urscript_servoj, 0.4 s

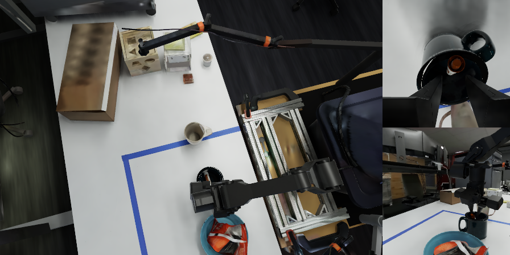R joints -3 97 69 -56 13 -82, 317 -60 116, 9 -23 -97, 97 -20 14, 28. Camera 403 -43 1078, -7 -25 -96, -96 27 0
servoj([-0.0598, 1.6912, 1.1998, -0.9761, 0.2326, -1.4238])
rq_move(173)

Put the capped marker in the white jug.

servoj([-0.0844, 1.7168, 1.1441, -0.8879, 0.2135, -1.4381])
rq_move(171)
